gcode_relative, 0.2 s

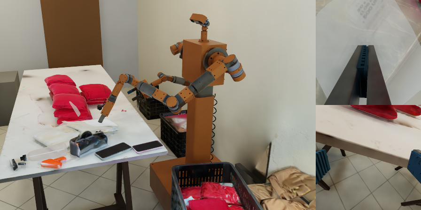R 379 -397 11, 92 -1 -38, 10 -96 27, 88. L 700 101 52, 45 -16 -88, -35 -94 -1, 0. Camera 950 1736 739, -32 -88 -34, -94 35 0

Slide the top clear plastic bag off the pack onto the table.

T2 G91 G1 X-27.3 Y-12.2 Z-3.6
